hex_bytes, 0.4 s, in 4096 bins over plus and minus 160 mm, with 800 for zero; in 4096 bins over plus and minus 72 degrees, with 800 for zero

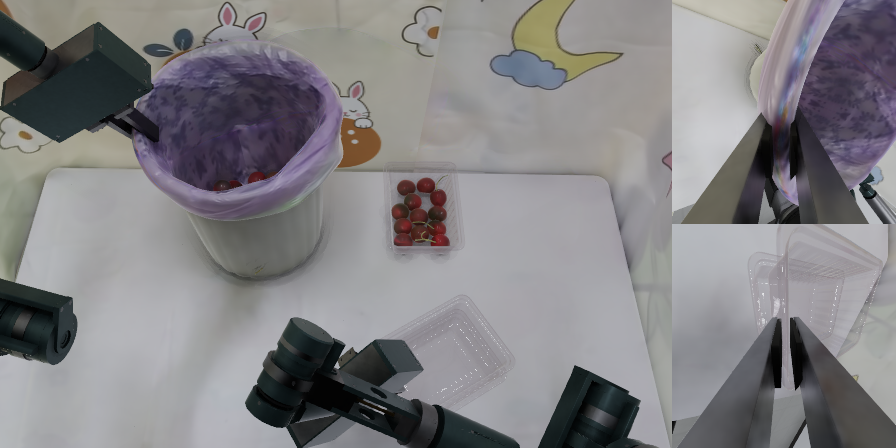R 73 836 230, 47 83 29, 71 -56 43, 6. L -250 665 518, 47 88 8, 87 -48 15, 8. Camera 942, 0 87 50, 100 0 0

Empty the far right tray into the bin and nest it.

80474C8FC7E38087FDF3A800800800800800800F63
